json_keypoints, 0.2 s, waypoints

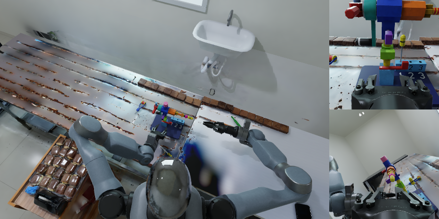R 496 -205 198, 24 97 -1, 81 -21 -55, 24. L 532 50 64, 86 -26 -43, -29 -96 -1, 53. Camera -125 12 1229, 56 2 -83, 7 -100 2
{"right": {"points": [467.3, -321.1, 199.6, 478.5, -200.1, 210.4, 514.1, -209.2, 186.2]}, "left": {"points": [428.2, 81.6, 116.3, 521.3, 15.6, 64.2, 542.5, 85.2, 64.8]}}

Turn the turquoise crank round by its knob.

{"right": {"points": [467.4, -321.0, 199.8, 478.1, -199.9, 210.9, 514.6, -209.3, 186.0]}, "left": {"points": [431.8, 81.6, 109.4, 525.3, 16.0, 57.4, 546.0, 86.6, 57.6]}}
